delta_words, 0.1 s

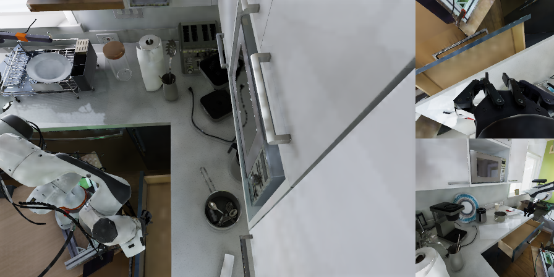R -233 1141 178, 16 97 18, 34 -22 91, 44. Camera 1315, 1 89 46, 100 -1 0

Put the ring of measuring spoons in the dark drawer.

R right 70 up 7 near 9 tipnear 7 ccw 14 tipleft 2
